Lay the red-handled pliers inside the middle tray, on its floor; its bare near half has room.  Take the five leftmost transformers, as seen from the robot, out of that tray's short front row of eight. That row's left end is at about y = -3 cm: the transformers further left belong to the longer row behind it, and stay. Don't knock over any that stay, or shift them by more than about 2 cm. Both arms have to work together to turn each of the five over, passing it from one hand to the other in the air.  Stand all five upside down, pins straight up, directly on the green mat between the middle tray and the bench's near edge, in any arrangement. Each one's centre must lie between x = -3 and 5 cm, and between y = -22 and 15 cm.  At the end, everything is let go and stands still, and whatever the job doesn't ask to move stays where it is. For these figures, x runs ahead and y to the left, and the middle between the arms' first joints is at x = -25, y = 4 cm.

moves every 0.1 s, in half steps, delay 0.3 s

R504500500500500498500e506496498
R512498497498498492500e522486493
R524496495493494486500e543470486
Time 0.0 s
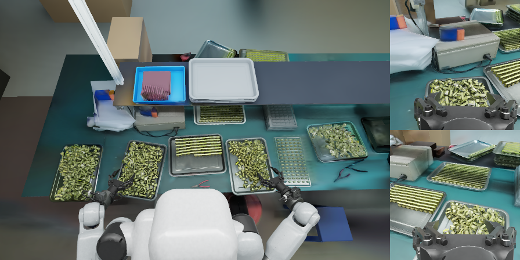C566 R603777312468557576593502538090e570756187 L412775309523558578596499473089e409732164

R534492494489490479500e569454480
R542490496486486471500e587434477
R542486500484482467500e601416478
R536484508484478463500e613398488
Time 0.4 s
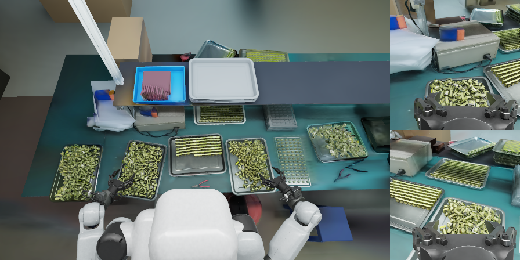C566 R605777312470560574592498539090e573754185 L412775309523558578596499473089e409732164

R525486519482472461500e620384501
R507492526480466461500e623372521
R486500537480460463500e623364545
R460514542480454465500e616362570
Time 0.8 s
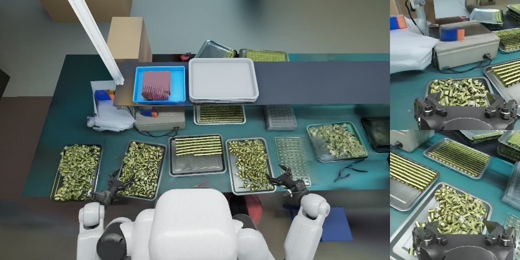C566 R614774313478574564584481551090e594736183 L412775309523558578596499473089e409732164

R434530544478450469500e605368596
R406548539479448475500e593378621
R380566533479446481500e576394640
R357584514477444489500e559416655
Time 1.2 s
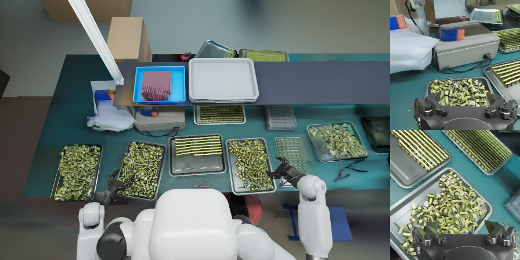C566 R611775320483586549562471573090e616711192 L412775309523558578596499473089e409732164

R337594493478444495500e541440664
R328602471478448499500e523466665
R321602450478450505500e507488660
R322596430479454511500e494510649
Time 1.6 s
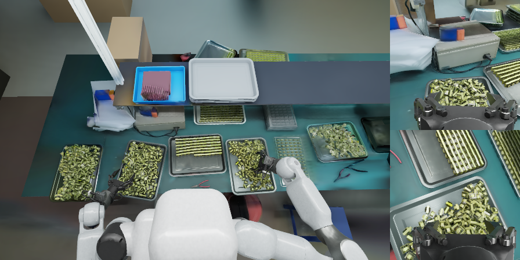C566 R588788326479593531529476592090e630693217 L412775309523558578596499473089e409732164

R329586415479460513500e483524633
R345572408481466513500e476532617
R363556411483470513500e473538598
R389544418485476511500e474538576
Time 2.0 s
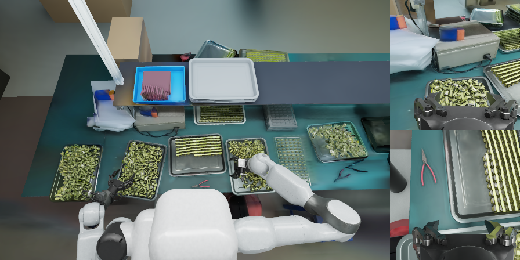C566 R555806317468594511500489599090e632690246 L412775309523558578596499473089e409732164

R416530436488484509500e479532553
R448516459494490506500e486520531
R477506481498496504500e495508512
R494502494
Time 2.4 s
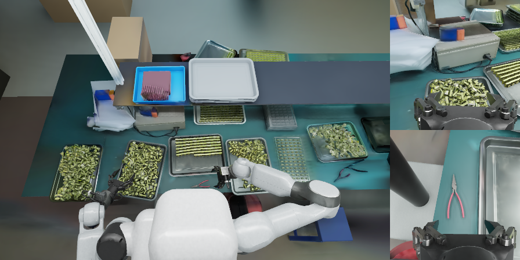C566 R531816302460592495483498599090e628696263 L412775309523558578596499473089e409732164

hold
hold
hold
R484504497500500500460 L527510513496510504460
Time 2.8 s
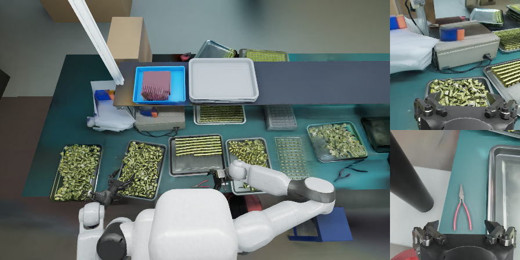C566 R527818298458591492480500598090e626698266 L412775309523558578596499473089e409732164

R468510496500498500460 L553520525494522508460
R447518489498498500460 L584526539493534510460
R435526490498498500462 L597536545489538513460e368508605
R435538490500496500473 L611540552489544515467e342494647
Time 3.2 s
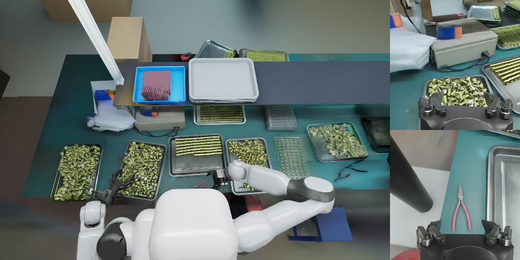C566 R525818299459591492480499598071e625699268 L415776310525560576595501468069e404732168

R441546489500496500485 L619548552487548517480
R461546488 L619552552487548517494
R477544491 L609558546485550521500
R494538494 L611558550485550521500e449432777
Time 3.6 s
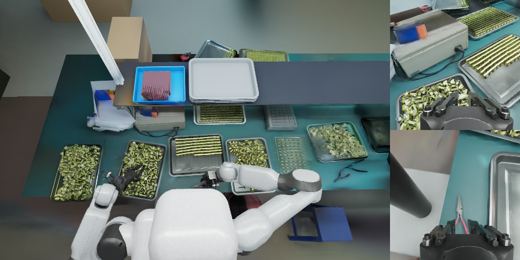C566 R514824298459591492480499598025e620705277 L436783320539568562582505443019e379732191

R498532496 L615564558485554525500e491428801
R502524498e491502513 L622578565484562531500e530416829
R500516498e491498513 L628594577482570537500e575412846
R502508500 L631606585482578545500e619416850
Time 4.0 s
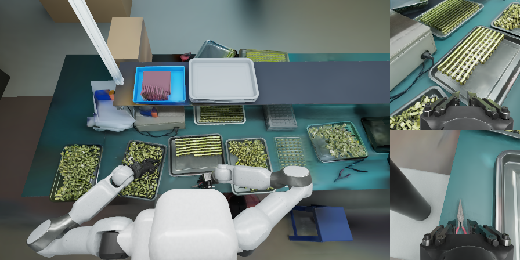C566 R510832296459591492479500598023e615710282 L458790327550574545563505423015e360724233

R500504502 L623616595485582551500e663414838
L604614598491572549500e682420784
L577598598496552540500e679440702
L546570570501518520500
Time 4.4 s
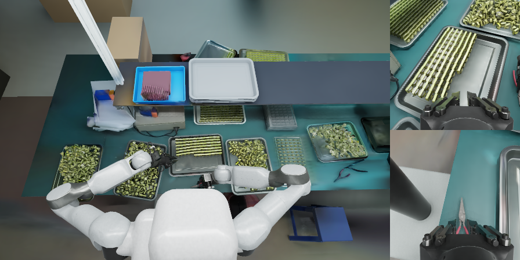C566 R510834296459591491479500598023e614711284 L479799331557578526543500409015e365723264

L534560532500500506500
L519536511
L506514502e515498509
L496502504e502490506
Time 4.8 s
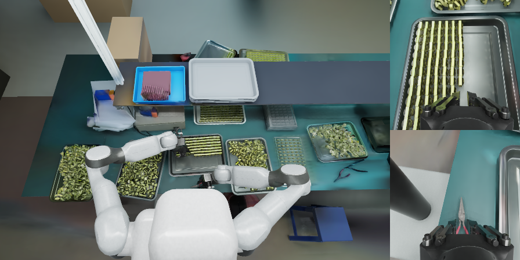C566 R510835296459591491479500598023e614711284 L500818345543590503507500400015e397715305

hold
hold
hold
hold
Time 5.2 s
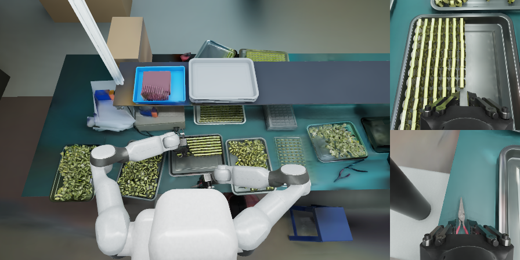C566 R510835296459591491479500598023e614711284 L502821346542591503508500400015e400716306

R500500500500500500477
R500500500500500500477
R500500500500500500486
R500500500500500500490
R500500500500500500490
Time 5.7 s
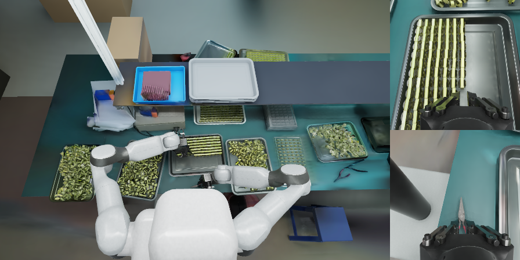C566 R510835296459591491479500598013e614711284 L502821346542591503508500400015e401716306

R500500500500500500490
R500480504
R502462508
R506442530500502502490
R511434551 Le507474514
R521442587502510500490 Le509468518
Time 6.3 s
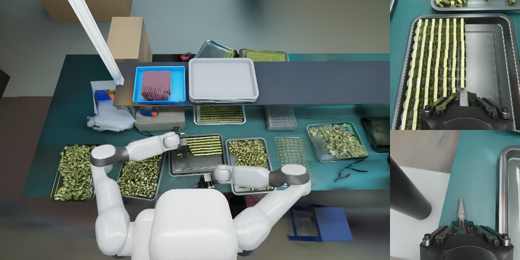C566 R511833296459591491479500598011e615710284 L502821346542591503508500400015e401715307

R526452609504514500490 L494500502
R535478626504516500490 L502512500
R535496628502516500490 L506522500
R530524609502512500490 L510528499e525488517
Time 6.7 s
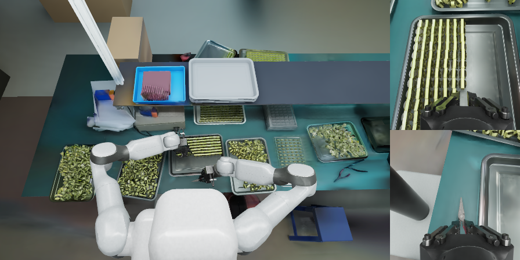C566 R513822306459591491482501598011e617704283 L502820346542591504508500400015e402712308

R521538589502508500490 L508530502e527486519
R515550549e472514532 L504534504
R506550528e475516525 L504538506
R502540508 L506532500
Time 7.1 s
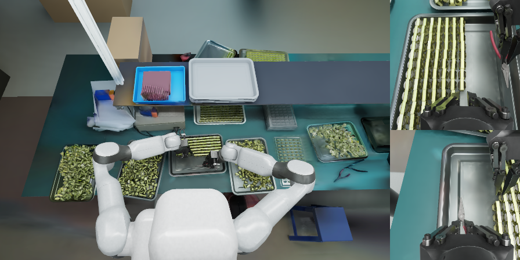C566 R519823329458591497491500600011e615704286 L504825346543590503507500400015e404714309

R500530502 L504522502
R500520498 L506510504e519482513
R500512498 L506504502e519478515
R500506498 L502498506
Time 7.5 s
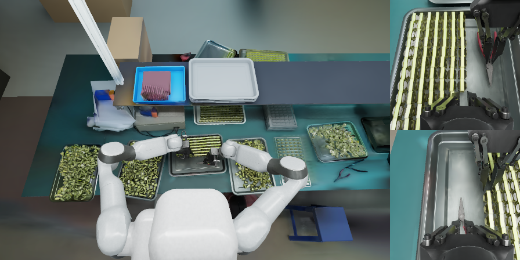C566 R521832334458591497492500600011e611707290 L505830346542590503507500400015e408715310

R500502500 L498498508
L498500506
L498498504
L498498504
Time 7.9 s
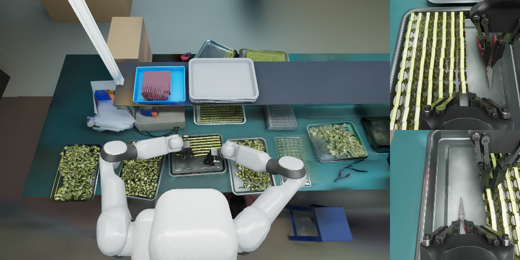C566 R521834334458591497492500600011e610708291 L507832346542591503507500400015e410714311

hold
hold
hold
hold
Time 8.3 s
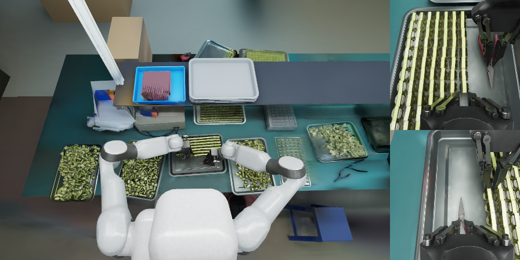C566 R521834334458591497492500600011e610708291 L506831347542591503508500400015e411713312

hold
hold
R500500500500500500519 L500500500500498500490
R500500500500500500519 L500500500500498500490
R500500500500500500516 L500500498500500500494
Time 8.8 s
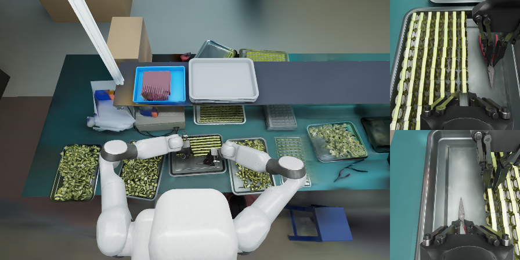C566 R521834334458591497492500600011e610708291 L506831347542591503508500400015e411713312

R500500500500500500505
hold
hold
hold
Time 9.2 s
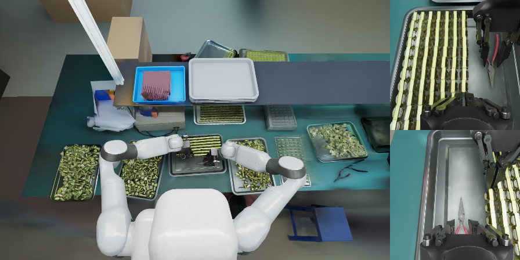C566 R521834334458591497492500600028e610708290 L506831347542591504508500400007e411713312

R500480498498502502500 L498496500
R502462498496504506500 L494492500
R502438498487516525500 L490472499
R504426494476530543500 L486456499
R518428491473538548500 L487436491487486477500e441472483
R521434485471538548500 L489424479473474453500e406492457
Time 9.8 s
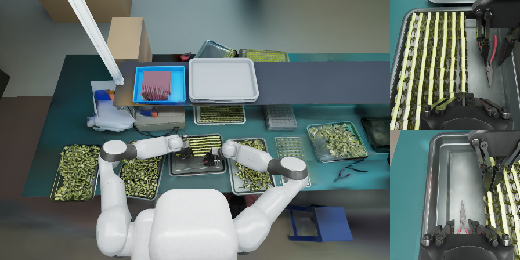C566 R519829333453588495494503600029e612706288 L506830346542590503508500400007e409712311

R517434479471538548500 L473426473467470448500
R515438475469538548500 L484428459467470444500
R512438467469536548500 L489432451467470444500
R510442465469536548500 L487434447465470444500
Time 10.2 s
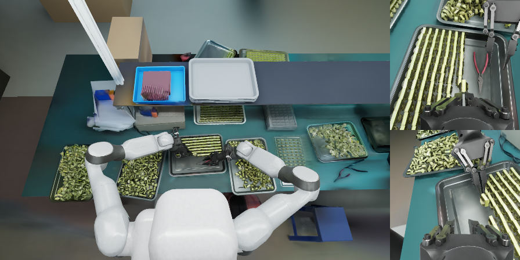C566 R518812330424564494513524596029e620706277 L504816343561579499518485403007e396709306

R504442462469536548500 L491434444465470442500e435552405
R499444454469534548500 L489438443465468444500e445556403
R493444450469534550500 L493438440463468442500
R489446451467534550500 L497436438465470442500
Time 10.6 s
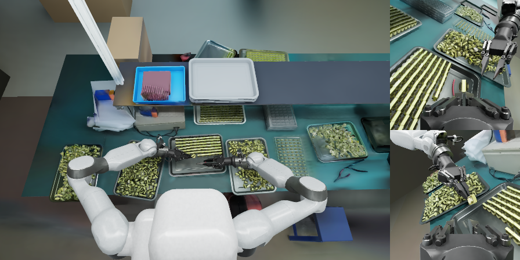C566 R518797326406532506522550583029e625707266 L502800335589546500525454415007e379715290

R479448449467532550500 L499440438465472444500
R469448454467532550500 L503440438465472444500
R458460470470528546500 L515448451469474450500e505556440
R449470483474524541500 L526460461472478455500e515560449
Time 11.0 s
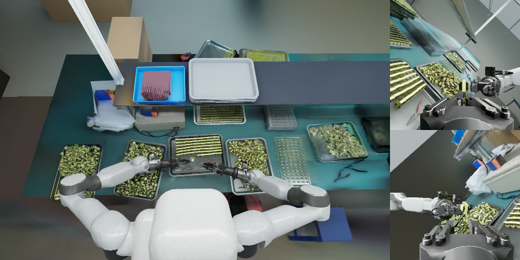C566 R517785320403503524519571568029e627708260 L501787325598512513518429432007e371724275

R466486492485512525500 L519476481485488475500
R481496489492502508500 L507496490496498494500
L496502502
hold
